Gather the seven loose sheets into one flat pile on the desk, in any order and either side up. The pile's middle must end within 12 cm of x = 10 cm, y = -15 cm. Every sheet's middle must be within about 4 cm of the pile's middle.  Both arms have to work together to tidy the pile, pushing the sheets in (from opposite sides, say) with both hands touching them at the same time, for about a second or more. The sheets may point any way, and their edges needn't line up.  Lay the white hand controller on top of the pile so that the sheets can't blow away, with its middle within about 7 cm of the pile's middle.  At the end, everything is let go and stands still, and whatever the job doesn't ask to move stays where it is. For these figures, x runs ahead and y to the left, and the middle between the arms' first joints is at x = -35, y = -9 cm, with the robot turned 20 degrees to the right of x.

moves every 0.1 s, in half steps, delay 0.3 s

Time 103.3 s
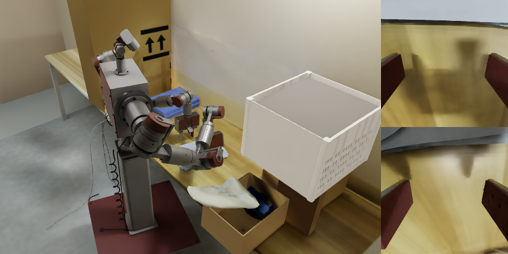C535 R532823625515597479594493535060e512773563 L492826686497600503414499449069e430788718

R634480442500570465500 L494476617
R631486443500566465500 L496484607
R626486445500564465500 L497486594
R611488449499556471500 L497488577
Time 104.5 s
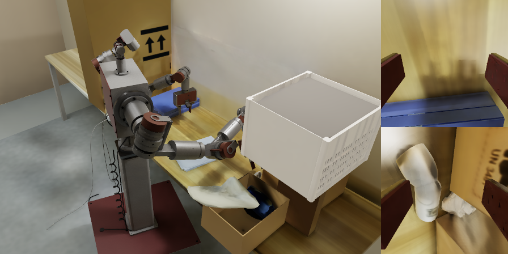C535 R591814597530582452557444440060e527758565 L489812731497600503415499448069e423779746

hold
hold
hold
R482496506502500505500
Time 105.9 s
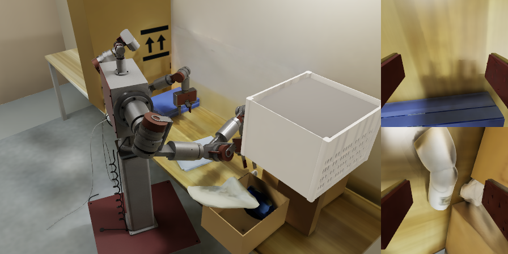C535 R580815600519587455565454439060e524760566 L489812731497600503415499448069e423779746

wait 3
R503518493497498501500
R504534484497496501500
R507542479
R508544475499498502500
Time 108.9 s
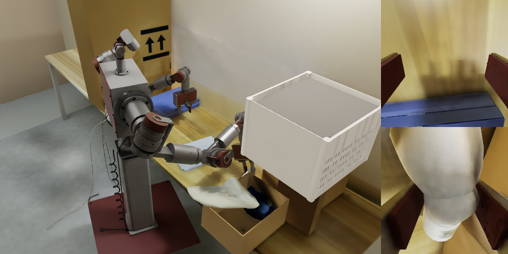C535 R578820596520587455569455443040e521765563 L489812731497600503415499448069e423779746

R410492588500456500490
R407498584500444500490
R405500581500434500490
R405504575500430500490
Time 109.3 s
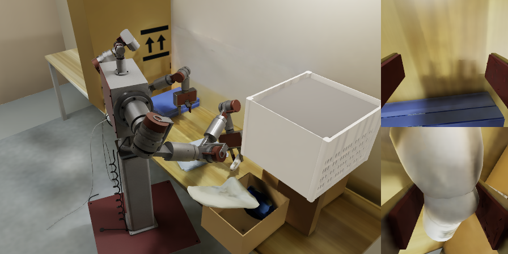C535 R563813614531587461580454461040e514767569 L489812731497600503415499448069e423779746

R407506571500430500490
R411508566500432500490
R416506564502434501490
R423506558502440501490e500510489
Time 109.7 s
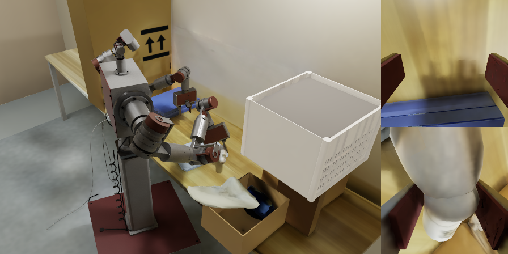C535 R544813631546587480589454503040e505773570 L489812731497600503415499448069e423779746

R429506554500444500490e503506493
R437506547500450500490
R443504543500456500490
R452516536500464500490
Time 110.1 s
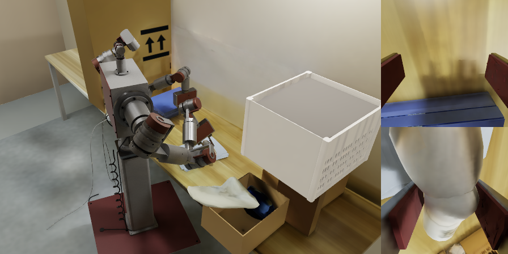C535 R526815644549587503578455544040e502777567 L489812731497600503415499448069e423779746

R461530531500472500490
R474536519500482500490e470522489
R485538511500492500490e464526487
R490534504
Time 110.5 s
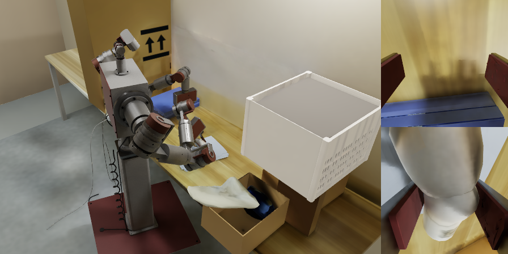C535 R514818654546587519559454567040e501778566 L489812731497600503415499448069e423779746

R494526504
R499512502
Re488506497
Re488506497
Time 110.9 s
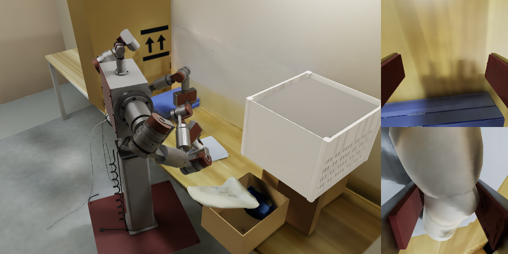C535 R512824655545587520557455569040e497782564 L489812731497600503415499448069e423779746

hold
hold
hold
R497500501502498501519
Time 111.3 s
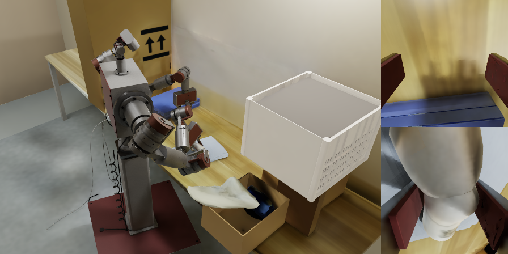C535 R512826655545587520557455569040e495783564 L489812731497600503415499448069e423779746

R497502501502498501519
R499502502500500500514
Re489504500
R489480495e486504503
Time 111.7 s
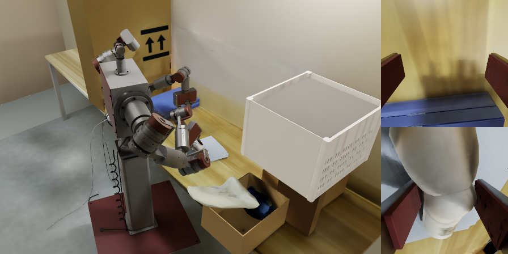C535 R512825656545587522556454569051e495783564 L489812731497600503415499448069e423779746

R479460489
R498436473
R521420457
R559444453
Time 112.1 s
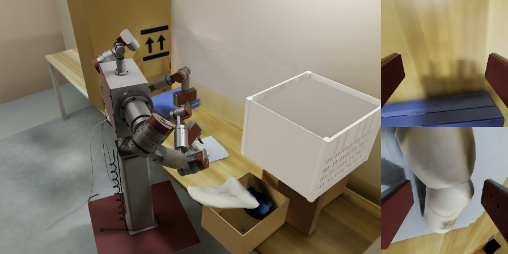C535 R511823655545587521556454569058e494783564 L489812731497600503415499448069e423779746

R585474458
R584486462
R570488469
R551492476
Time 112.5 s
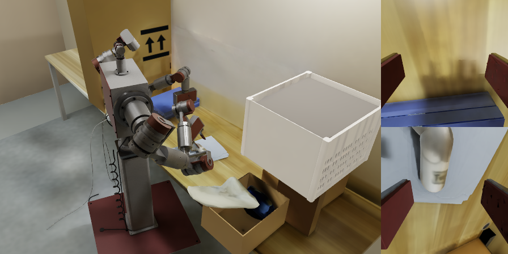C535 R517811647544587521556455569058e500782561 L489812731497600503415499448069e423779746

R536494481e534490477
R517498490e523492488
R508498497
hold
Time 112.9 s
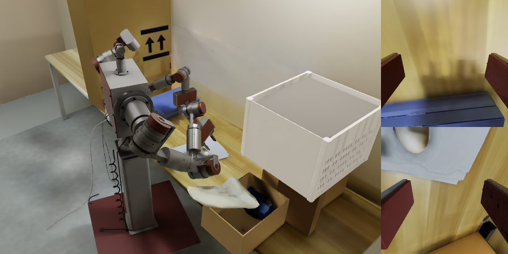C535 R530808641544587521557455569058e508781555 L489812731497600503415499448069e423779746

hold
hold
hold
hold
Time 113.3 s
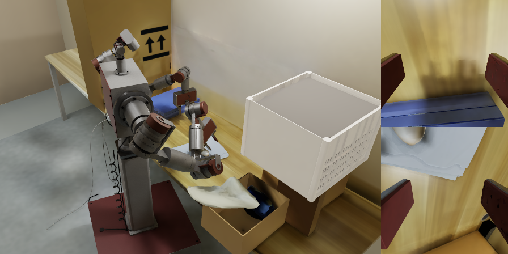C535 R532808640544587521556455569058e511780554 L489812731497600503415499448069e423779746

hold
hold
hold
hold
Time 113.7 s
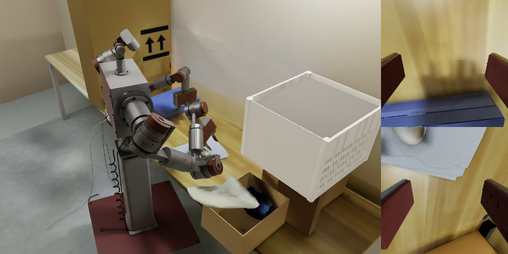C535 R532808640544587521556455569058e511780554 L489812731497600503415499448069e423779746

hold
hold
hold
hold
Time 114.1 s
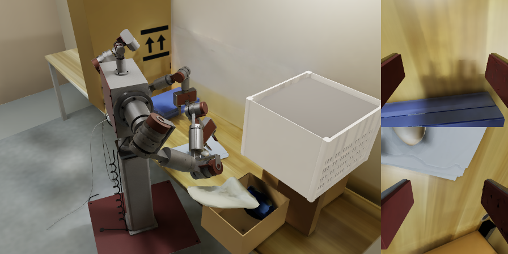C535 R532808640544587521556455569058e511780554 L489812731497600503415499448069e423779746

done
